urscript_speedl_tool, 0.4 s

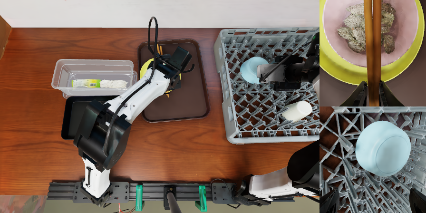R 411 613 338, -2 89 45, -2 -45 89, 69. L 21 697 347, -2 92 40, 99 -4 13, 12. Camera 792, 0 94 33, 100 0 0

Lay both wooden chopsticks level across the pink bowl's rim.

speedl(in_tool([0.000, 0.000, 0.000, 0.00, 0.00, 0.00]), a=5) # right
rq_move(58) # right
speedl(in_tool([-0.007, 0.000, 0.028, 0.00, 0.00, 0.00]), a=5) # left
rq_move(255) # left
